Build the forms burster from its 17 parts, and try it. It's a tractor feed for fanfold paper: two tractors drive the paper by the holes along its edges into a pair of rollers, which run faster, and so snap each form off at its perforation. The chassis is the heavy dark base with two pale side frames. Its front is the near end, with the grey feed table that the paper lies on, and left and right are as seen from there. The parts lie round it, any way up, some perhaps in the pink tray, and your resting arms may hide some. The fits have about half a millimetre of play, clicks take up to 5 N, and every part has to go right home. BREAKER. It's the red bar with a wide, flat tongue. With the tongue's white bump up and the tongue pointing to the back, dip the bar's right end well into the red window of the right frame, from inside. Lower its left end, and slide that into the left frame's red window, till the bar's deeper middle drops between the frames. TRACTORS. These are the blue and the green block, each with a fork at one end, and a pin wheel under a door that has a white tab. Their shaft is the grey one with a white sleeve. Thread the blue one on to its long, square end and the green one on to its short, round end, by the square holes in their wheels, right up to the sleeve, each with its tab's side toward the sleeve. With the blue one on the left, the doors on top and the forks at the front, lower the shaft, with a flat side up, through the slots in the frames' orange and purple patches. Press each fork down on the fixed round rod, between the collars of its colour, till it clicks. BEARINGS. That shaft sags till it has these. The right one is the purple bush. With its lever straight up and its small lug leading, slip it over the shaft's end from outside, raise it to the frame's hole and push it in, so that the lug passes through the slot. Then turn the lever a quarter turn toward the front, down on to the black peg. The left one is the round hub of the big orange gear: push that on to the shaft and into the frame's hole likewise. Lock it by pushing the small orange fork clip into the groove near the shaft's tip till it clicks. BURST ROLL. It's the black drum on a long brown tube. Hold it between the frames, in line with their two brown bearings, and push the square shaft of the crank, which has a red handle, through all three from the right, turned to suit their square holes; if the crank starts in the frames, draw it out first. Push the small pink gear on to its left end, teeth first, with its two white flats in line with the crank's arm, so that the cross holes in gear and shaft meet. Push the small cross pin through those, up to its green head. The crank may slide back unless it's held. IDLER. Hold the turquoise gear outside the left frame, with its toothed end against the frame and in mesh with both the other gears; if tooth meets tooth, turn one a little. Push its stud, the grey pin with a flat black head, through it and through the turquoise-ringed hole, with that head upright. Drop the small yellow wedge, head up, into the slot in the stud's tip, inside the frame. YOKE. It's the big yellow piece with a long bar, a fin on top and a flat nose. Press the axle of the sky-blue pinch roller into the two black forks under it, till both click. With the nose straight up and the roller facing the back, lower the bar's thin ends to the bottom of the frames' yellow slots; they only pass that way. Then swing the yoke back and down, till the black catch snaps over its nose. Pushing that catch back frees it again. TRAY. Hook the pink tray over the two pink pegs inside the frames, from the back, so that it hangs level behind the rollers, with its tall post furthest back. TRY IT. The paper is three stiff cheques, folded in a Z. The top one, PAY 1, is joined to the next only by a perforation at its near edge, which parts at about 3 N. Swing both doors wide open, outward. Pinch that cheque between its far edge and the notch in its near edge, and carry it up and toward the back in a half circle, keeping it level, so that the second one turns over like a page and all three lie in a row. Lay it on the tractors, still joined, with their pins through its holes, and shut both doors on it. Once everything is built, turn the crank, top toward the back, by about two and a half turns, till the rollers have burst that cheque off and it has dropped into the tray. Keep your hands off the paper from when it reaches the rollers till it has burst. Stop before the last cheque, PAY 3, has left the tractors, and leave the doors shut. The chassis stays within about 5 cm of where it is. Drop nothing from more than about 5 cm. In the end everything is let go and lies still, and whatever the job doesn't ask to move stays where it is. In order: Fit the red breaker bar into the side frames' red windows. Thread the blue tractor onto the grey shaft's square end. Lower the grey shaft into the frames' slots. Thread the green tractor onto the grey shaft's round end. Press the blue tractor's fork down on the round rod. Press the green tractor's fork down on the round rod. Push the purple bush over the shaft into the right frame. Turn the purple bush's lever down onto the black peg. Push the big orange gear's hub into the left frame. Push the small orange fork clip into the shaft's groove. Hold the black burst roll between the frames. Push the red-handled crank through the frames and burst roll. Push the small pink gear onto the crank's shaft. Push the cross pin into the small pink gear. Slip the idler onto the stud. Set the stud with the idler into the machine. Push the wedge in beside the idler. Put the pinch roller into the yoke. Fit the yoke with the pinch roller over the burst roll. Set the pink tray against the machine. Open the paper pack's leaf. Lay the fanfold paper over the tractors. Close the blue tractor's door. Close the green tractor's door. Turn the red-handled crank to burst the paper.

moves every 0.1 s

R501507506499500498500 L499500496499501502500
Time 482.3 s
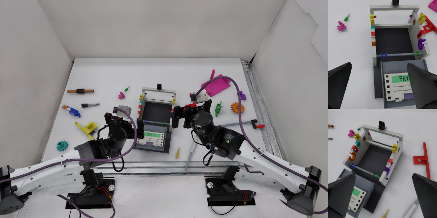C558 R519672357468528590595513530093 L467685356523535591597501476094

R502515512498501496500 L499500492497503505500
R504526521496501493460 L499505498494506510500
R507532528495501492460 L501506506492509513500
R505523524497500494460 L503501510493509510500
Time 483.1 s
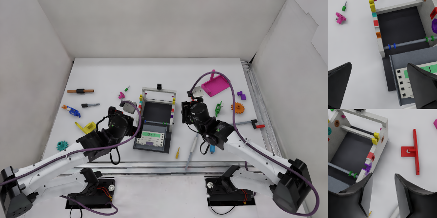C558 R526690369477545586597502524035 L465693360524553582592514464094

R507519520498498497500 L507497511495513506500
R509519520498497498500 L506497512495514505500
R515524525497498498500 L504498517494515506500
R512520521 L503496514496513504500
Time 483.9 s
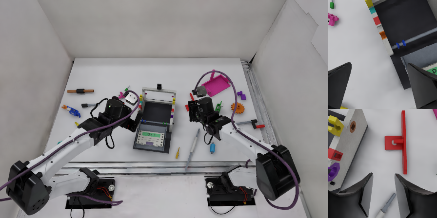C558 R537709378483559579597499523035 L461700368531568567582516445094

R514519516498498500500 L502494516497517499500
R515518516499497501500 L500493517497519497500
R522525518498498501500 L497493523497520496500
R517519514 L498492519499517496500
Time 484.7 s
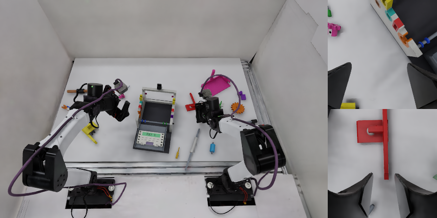C558 R548728383484570570598501522035 L451704381549570551569505428094

R499493515506498502500 L486481520508522485500
R497487513507498502500 L489480517509521485500
R498488511506498502500 L482478517512518484500
R499489510505499502500 L485476514513518484500
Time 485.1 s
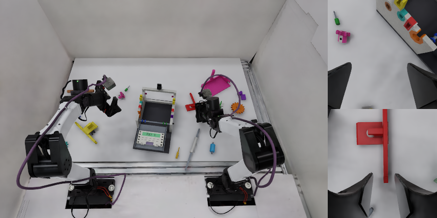C558 R548728384483569571597501523035 L443702386561563548562501421094

R499490510505499501500 L486474513514517484500
R500490509505500501500 L492476509511514487500
R499492507504500501500 L495478505511512489500
R500493506 L497478503510510490500
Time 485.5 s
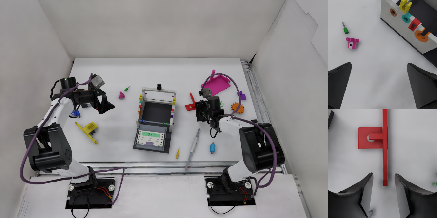C558 R548727386482566573597501523035 L437699390572551547554501416094

R500495504 L496479503510509490500
R500496502 L493481504509507491500
R499497502 L495482504508506492500
R499497502 L497482504508506493500
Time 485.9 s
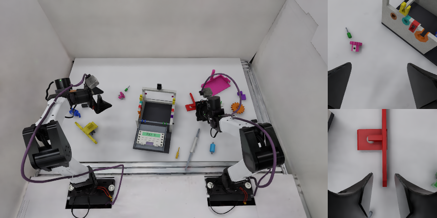C558 R548726386482566573597501523035 L434697390576544548552502415094

R499497502 L498482504507506493500
R499497502 L496482505507506494500
R499498501 L496483505507505494500
L499485502506505494500
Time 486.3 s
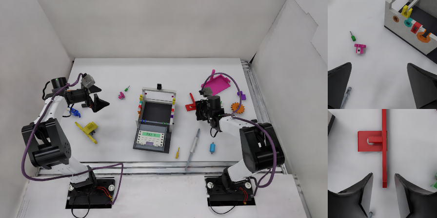C558 R548726387482565574597501523035 L431695392578540549551504414094

L502487500505505495500
L504488500504505496500
L504489501503504496500
L504489501503504496500
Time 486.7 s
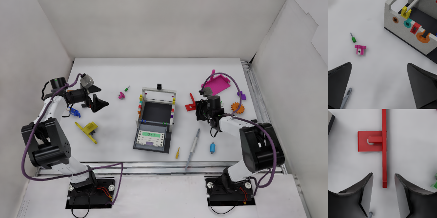C558 R548726387482565574597501523035 L431694392579538548550505414094

L503489501503504496500
L503490500502503497500
L502493500501502498500
L501497499
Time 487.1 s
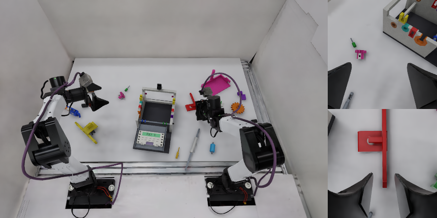C558 R548726387482565574597501523035 L432692392581535547548506413094

hold
hold
hold
hold
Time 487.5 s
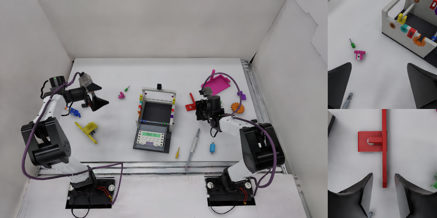C558 R548725387482565574597501523035 L432691392582534546548505412094

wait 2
R500491500499499499500
R500482501
R500481505496492494533
R501487507493486489533
R501500505488480485523
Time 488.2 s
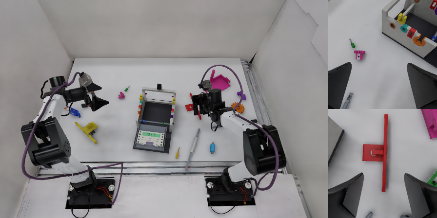C558 R546715392479563575596497529066 L432691392582534546548505412094

R504514501484478483500
R506524496481476482500
R506525494481475482500
R506522494482473484500
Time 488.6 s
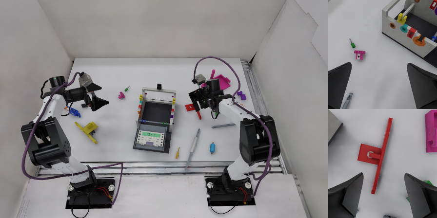C558 R546715397476573564586486549067 L432691392582534546548505412094

R505519495483473486500
R505519494483472488500
R505520493482471489500
R504520491482470490500
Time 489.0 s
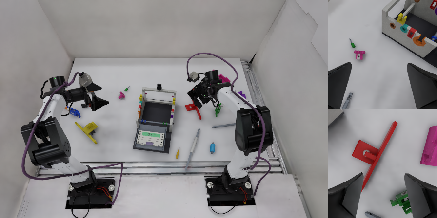C558 R546715401471581551570481569067 L432691392582534546548505412094

R504520490482470492500
R503520488483469494500
R503519486483469496500
R502519485483469498500
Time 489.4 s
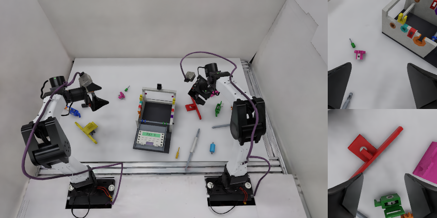C558 R546716405466587536547483586067 L432691392582535546548505412094

R501518484483469500500
R500518483483469502500
R499517481483468504500
R498517479483468506500
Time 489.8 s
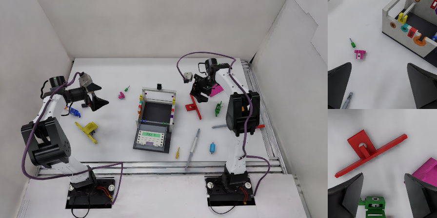C558 R546717407459589520521488597067 L432692392581535547548505412094

R497516477483469508500
R495515475483470510500
R494514474484470512500
R492515472485476512500
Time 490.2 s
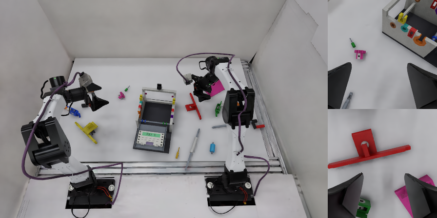C558 R545719409452587504494492600067 L432692392581535547548505412094

R492515470485482511500
R491515469486487509500
R491514474487490509500
R491514477488491508500
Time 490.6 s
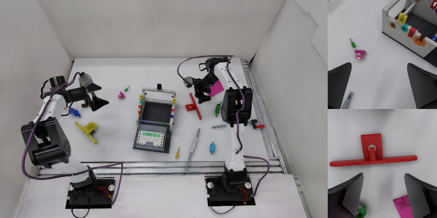C558 R543721406447585495481494598067 L432692392581535547548505412094

R491515479488492508500
R493513479488495506500
R494511479488497505500
R495508479488499505500
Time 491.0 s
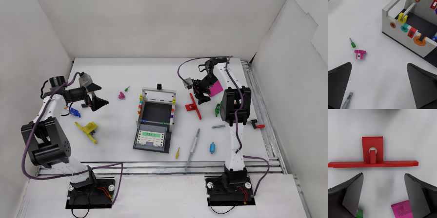C558 R542722406446584492476494597067 L432692392581535547548505412094

R495508480488499504500
R496508480488499504500
R496508480488500504500
R497508481489500503500
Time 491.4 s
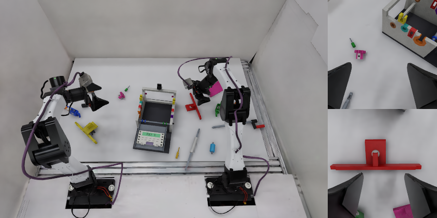C558 R541723404444582488476497597067 L432692392581535547548505412094

R498505485492500502500
R500502489494500501500
R501501492496500501500
R501502495
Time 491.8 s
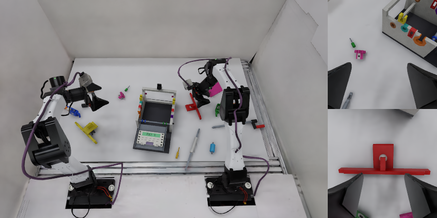C558 R540724401442580483475502597067 L432692392581535547548505412094

R502502498
R502502500
R502502500
R502502500
R502502500
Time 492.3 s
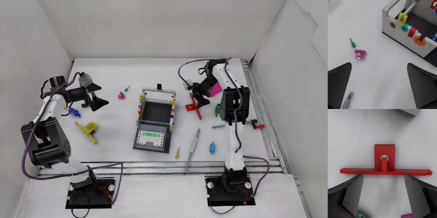C558 R540724401442580483475503597067 L432692392581535547548505412094

R501501501
hold
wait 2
R502499500502507495500
R505497500502514490500
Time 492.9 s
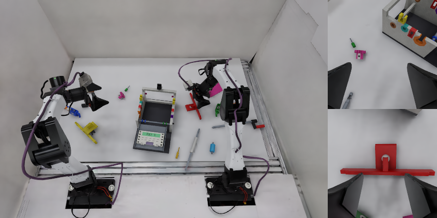C558 R541726399442580482477506597067 L432692392581535547548505412094

R507493500504520487467
R508480505509524485467
R508479506511527485477
R506478509513528486500
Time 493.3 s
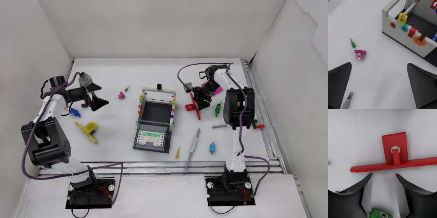C558 R544727395450586492499509600034 L432692392581535547548505412094

R503478511514529488500
R504478512514530490500
R504479512515531492500
R504479512516531494500
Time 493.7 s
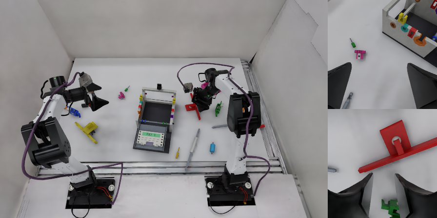C558 R546725392458591507525504597034 L432692392581535547548505412094

R503478511517531496500
R501477512518531497500
R501477513518531499500
R500477514519532501500
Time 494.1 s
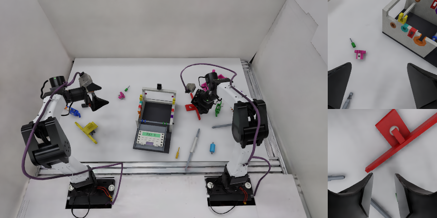C558 R548724389466591523549496587034 L432692392581535547548505412094

R500477513519532503500
R500477513520532504500
R499476513521531506500
R499475514521531508500
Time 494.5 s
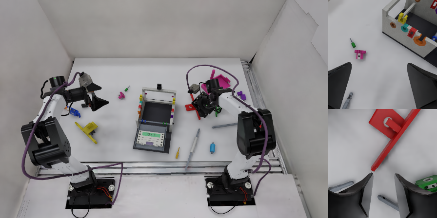C558 R549723385473588539570491571034 L432692392581535547548505412094

R499475514522530509500
R499475515522530511500
R499476514523529512500
R499475514523529514500
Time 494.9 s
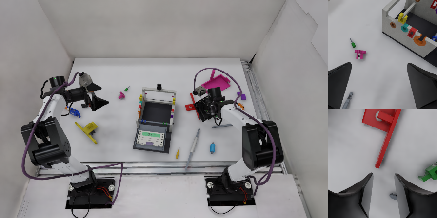C558 R550724381478582553586491550034 L432692392581535547548505412094

R498477515523529515500
R498478516524528516500
R496483522521522513500
R496485527518516509500
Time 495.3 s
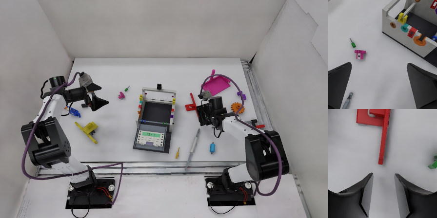C558 R550726378482575564595497531034 L432692392581535547548505412094

R495484533517510506500
R495487531515507504500
R496491525512506502500
R497491523511505502500
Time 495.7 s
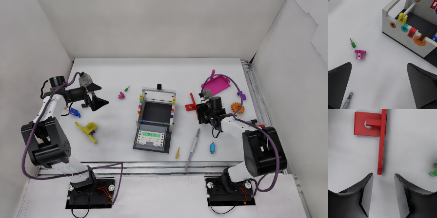C558 R550727381483572567596498527034 L432692392581535547548505412094

R497490522511505501500
R497491522511504501500
R497491520510504501500
R497489518510504501500
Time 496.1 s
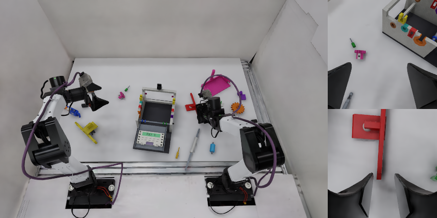C558 R550729383483571568597498526034 L432692392581535547548505412094

R498486517510504501500
R498484517510504501500
R498484516510504501500
R498484516510504501500
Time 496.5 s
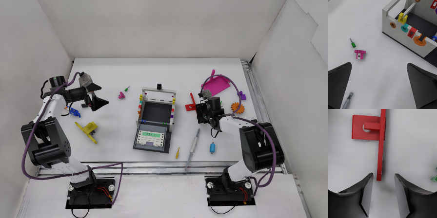C558 R549729383483571569597498526034 L432692392581535547548505412094

R498485516510504501500
R498486514509503501500
R499488511507502501500
R499491508505502501500
